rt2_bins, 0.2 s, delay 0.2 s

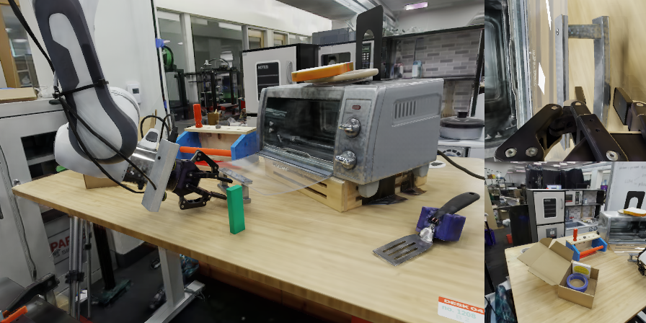R 510 -58 39, 68 -59 -44, -37 24 -90, 32. Camera -25 -445 296, 81 51 -29, 51 -86 -7

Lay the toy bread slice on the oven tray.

0 125 130 161 127 126 127 155
